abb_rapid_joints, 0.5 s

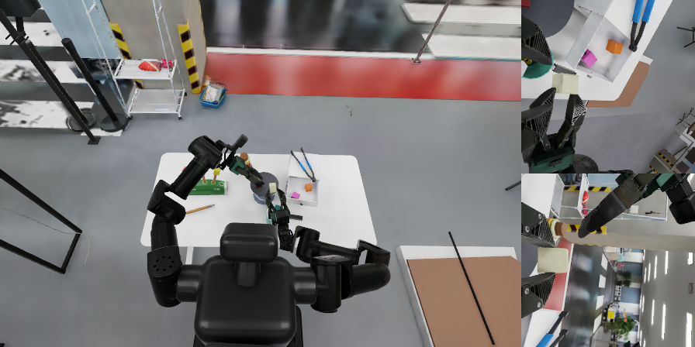R joints -31 -57 76 -130 -38 -4 -62, 462 -97 252, 98 18 -4, 19 -98 8, 31. L joints -70 21 -49 -75 35 68 -72, 490 -45 283, -24 -81 -54, -84 -11 53, 49. Camera -169 -22 1339, 55 -1 -83, 1 -100 2
T_ROB_R: MoveAbsJ [-31.3,-57.1,75.6,-130.3,-37.8,-4.2,-62.5], vmax, fine, tool0;
T_ROB_R: g_MoveTo 30.7;
T_ROB_L: MoveAbsJ [-70.1,20.5,-49.5,-74.8,34.8,67.9,-71.9], vmax, fine, tool0;
T_ROB_L: g_MoveTo 49.5;

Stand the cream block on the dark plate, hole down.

T_ROB_R: g_MoveTo 0.0;
T_ROB_L: MoveAbsJ [-71.3,16.2,-54.3,-67.7,32.0,59.6,-76.6], vmax, fine, tool0;
T_ROB_L: g_MoveTo 50.4;
